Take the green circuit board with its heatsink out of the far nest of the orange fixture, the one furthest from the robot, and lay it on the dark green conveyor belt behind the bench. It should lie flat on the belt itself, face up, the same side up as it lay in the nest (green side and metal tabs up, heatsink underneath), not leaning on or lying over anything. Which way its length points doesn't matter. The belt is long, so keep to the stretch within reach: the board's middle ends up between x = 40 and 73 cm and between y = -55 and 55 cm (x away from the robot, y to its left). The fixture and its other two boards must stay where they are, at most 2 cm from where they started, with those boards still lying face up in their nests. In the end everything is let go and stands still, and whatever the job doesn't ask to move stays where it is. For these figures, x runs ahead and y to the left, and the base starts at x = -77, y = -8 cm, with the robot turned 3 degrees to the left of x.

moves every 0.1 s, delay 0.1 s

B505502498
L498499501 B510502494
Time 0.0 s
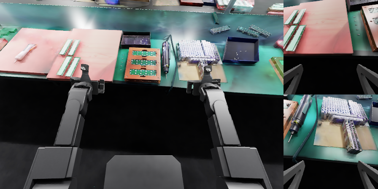C561 R575636347509557582599486499099e582608230 L436634344488555583599516504099e434608227

L498499501 B514503491
B518505491
B520505490
B520506490
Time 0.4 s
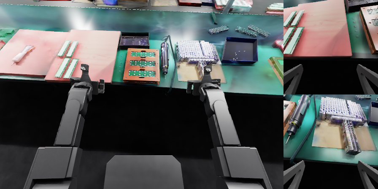C561 R575636347509557582599486499099e582608230 L436634344488555583599516504099e434608226

B520506490
B520506490
B520506490
B520506489
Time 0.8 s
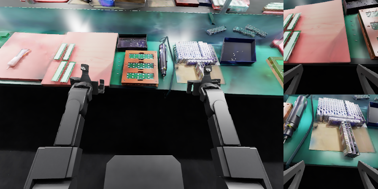C561 R575636347509557582599486499099e582608230 L436634344488555583599516504099e434608226

B520506489
B520506489
B520506490
B520506490
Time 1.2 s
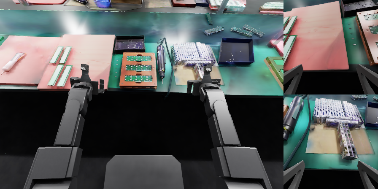C561 R575636347509557582599486499099e582608230 L436634344488555583599516504099e434608226

B520506490
B520506490
B520506489
B520506490
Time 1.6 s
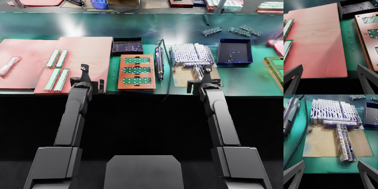C561 R575636347509557582599486499099e582608230 L436634344488555583599516504099e434608226

B520506490
B520506490
B520506490
B520506489
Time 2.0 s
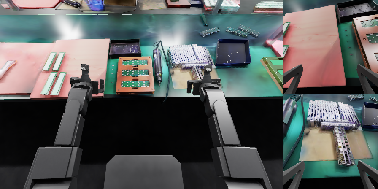C561 R575636347509557582599486499099e582608230 L436634344488555583599516504099e434608226

B520506489
B520506489
B520506489
B520506490
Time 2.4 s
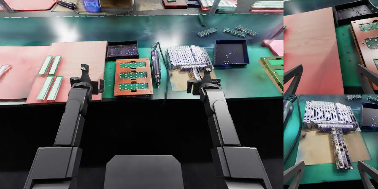C561 R575636347509557582599486499099e582608230 L436634344488555583599516504099e434608226

B520506490
B520505490
B520505490
B520506490
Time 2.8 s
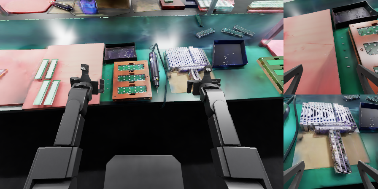C561 R575636347509557582599486499099e582608230 L436634344488555583599516504099e434608226

B519506490
B519506489
B519506489
B520506489
